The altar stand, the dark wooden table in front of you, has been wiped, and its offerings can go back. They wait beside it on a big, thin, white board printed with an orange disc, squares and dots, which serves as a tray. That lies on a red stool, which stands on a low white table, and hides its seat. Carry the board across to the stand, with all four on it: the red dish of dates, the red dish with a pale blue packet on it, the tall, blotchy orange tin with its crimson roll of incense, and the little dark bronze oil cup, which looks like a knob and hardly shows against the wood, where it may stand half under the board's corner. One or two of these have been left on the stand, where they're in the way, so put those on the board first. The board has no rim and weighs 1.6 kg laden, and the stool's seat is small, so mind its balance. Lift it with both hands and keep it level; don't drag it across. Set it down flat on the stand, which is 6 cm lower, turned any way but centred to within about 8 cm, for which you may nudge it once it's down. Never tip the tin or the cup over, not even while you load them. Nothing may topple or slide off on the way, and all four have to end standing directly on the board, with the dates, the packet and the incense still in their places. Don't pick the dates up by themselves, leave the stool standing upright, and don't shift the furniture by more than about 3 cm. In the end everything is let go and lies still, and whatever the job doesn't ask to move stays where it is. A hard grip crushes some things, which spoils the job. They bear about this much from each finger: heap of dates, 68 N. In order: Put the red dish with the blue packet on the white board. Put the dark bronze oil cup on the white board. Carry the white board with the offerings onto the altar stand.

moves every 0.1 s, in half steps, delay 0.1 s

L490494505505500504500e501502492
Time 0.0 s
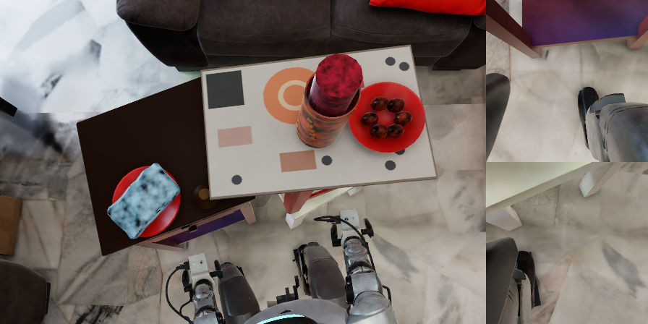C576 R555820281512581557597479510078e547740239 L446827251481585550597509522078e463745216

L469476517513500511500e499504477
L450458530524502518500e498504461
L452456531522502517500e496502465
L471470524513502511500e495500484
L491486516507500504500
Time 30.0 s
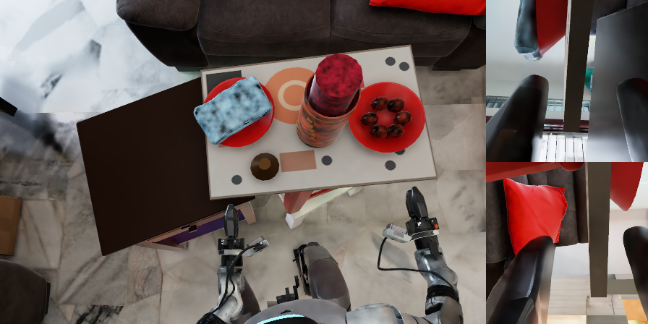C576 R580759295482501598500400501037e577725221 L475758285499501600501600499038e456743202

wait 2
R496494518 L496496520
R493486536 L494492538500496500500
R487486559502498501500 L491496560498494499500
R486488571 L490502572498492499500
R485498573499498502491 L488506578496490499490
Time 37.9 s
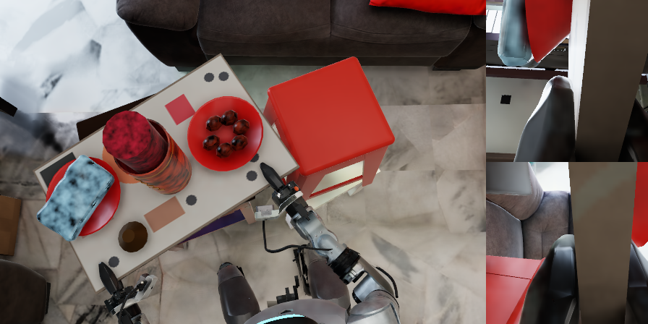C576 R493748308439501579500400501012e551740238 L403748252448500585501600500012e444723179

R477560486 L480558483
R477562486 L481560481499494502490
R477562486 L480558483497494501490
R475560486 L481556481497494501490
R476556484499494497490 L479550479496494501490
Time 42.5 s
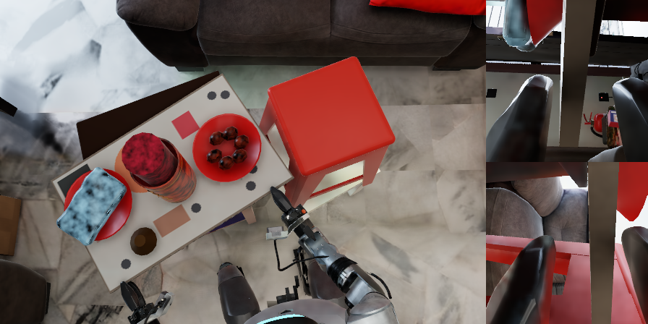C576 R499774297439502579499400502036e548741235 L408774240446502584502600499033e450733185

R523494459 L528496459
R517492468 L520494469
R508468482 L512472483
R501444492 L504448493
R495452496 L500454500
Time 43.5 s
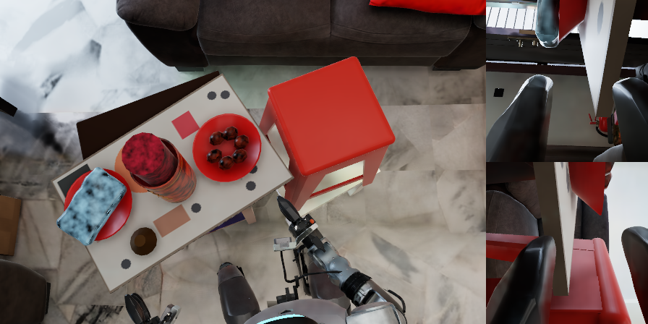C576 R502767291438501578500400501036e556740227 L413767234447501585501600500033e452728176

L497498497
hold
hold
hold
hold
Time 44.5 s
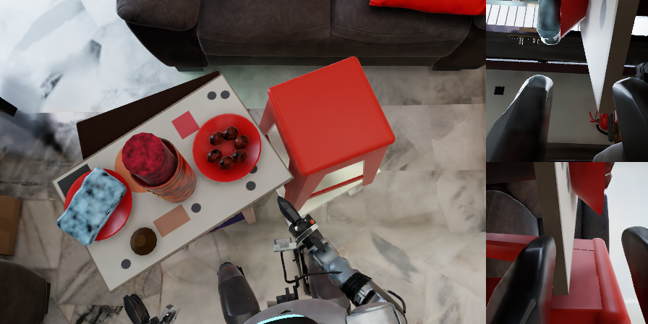C576 R502767291438501578500400501036e556740226 L412767233446501584501600500033e452727176

hold
hold
hold
hold
hold
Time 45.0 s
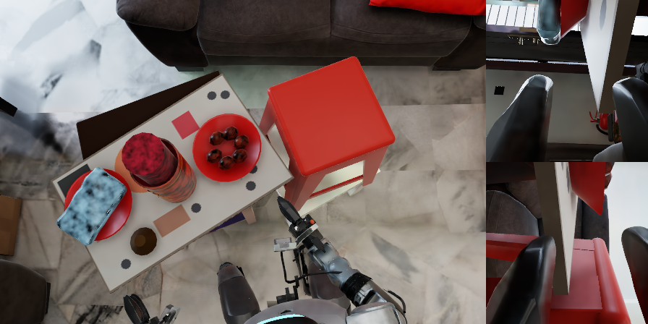C576 R502767291438501578500400501036e556740226 L412767233446501584501600500033e452727176

done
